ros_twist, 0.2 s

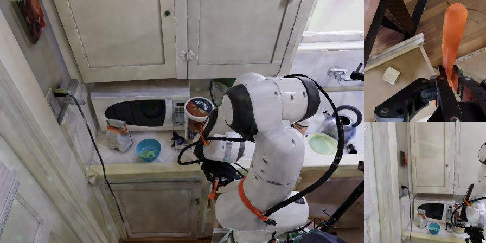R 239 -136 6, -13 28 -95, 93 36 -3, 15. Camera -80 400 1077, 48 -49 -73, -71 -70 0

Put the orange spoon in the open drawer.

twist: {linear: {x: -0.028, y: -0.014, z: -0.103}, angular: {x: -0.11, y: 0.08, z: -0.42}}
gripper: {position: 0.000}
